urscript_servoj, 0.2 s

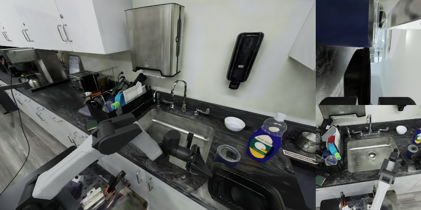R joints -32 152 88 59 54 -86, 383 -429 245, 8 -100 -5, 2 -5 100, 3. Camera 73 -404 721, 72 46 -52, 52 -85 -3
servoj([-0.5554, 2.6451, 1.5288, 1.0243, 0.9349, -1.5093])
rq_move(244)

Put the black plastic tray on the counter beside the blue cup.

servoj([-0.5558, 2.6732, 1.5377, 1.0371, 0.9309, -1.5089])
rq_move(255)
